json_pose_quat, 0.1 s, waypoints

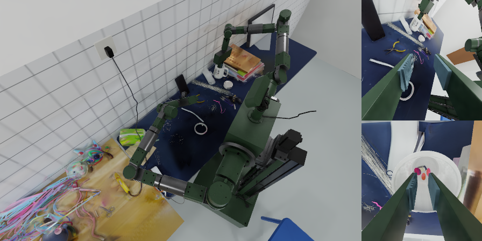R 378 -583 98, 1 5 -100, -27 -96 -5, 18. L 354 -88 252, -22 -84 -50, -77 -16 61, 36. Camera 51 574 1162, 27 -45 -85, -86 -51 0
{"right": {"position": [0.378, -0.583, 0.098], "rotation": [0.025, -0.990, 0.138, -0.001], "gripper": 0.018}, "left": {"position": [0.354, -0.088, 0.252], "rotation": [0.485, 0.749, -0.432, 0.130], "gripper": 0.036}}

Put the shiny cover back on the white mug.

{"right": {"position": [0.368, -0.583, 0.146], "rotation": [0.000, -0.990, 0.137, -0.014], "gripper": 0.059}, "left": {"rotation": [0.486, 0.749, -0.432, 0.128]}}
